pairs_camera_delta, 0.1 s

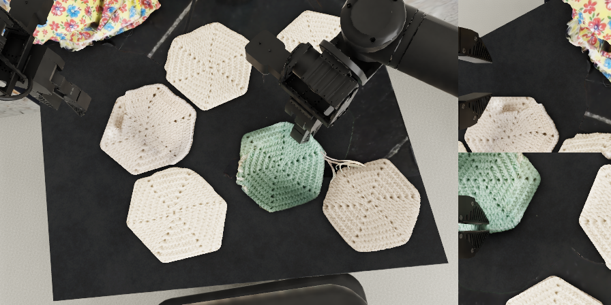R 143 -38 856, 6 29 96, 70 -70 17, 9. L -288 -87 833, 7 28 96, 96 26 -14, 43. Camera 853, -6 -28 -96

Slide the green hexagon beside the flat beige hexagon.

R: position x=-30 y=-17 z=+8 rotation rx=+0.4 ry=+0.2 rz=-1.0 grip=-9 | L: position x=+0 y=+0 z=+0 rotation rx=+0.0 ry=+0.0 rz=+0.0 grip=+1
